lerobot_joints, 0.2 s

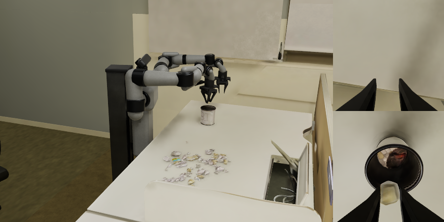R joints -92 7 -66 -100 4 36 -88, 389 174 143, -1 0 -100, 67 75 0, 24. L joints -41 89 -19 -107 2 7 -94, 470 419 130, 0 -1 -100, -100 0 0, 28. Torso joints 517. Base. Camera 399 -1878 823, -12 93 -34, 99 13 0
{"right_j1.pos": -92.4, "right_j2.pos": 7.0, "right_j3.pos": -66.0, "right_j4.pos": -100.0, "right_j5.pos": 3.6, "right_j6.pos": 36.1, "right_j7.pos": -88.1, "right_grip.pos": 27, "left_j1.pos": -41.0, "left_j2.pos": 88.7, "left_j3.pos": -19.4, "left_j4.pos": -107.5, "left_j5.pos": 2.0, "left_j6.pos": 6.8, "left_j7.pos": -93.5, "left_grip.pos": 31, "t1.pos": 516.8, "forward.pos": 0.0, "left.pos": 0.0, "turn_left.pos": 0.0}

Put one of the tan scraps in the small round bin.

{"right_j1.pos": -91.8, "right_j2.pos": 5.9, "right_j3.pos": -67.6, "right_j4.pos": -99.3, "right_j5.pos": 3.5, "right_j6.pos": 36.1, "right_j7.pos": -86.7, "right_grip.pos": 20, "left_j1.pos": -41.0, "left_j2.pos": 88.7, "left_j3.pos": -19.4, "left_j4.pos": -107.5, "left_j5.pos": 2.0, "left_j6.pos": 6.8, "left_j7.pos": -93.5, "left_grip.pos": 32, "t1.pos": 516.8, "forward.pos": 0.0, "left.pos": 0.0, "turn_left.pos": 0.0}
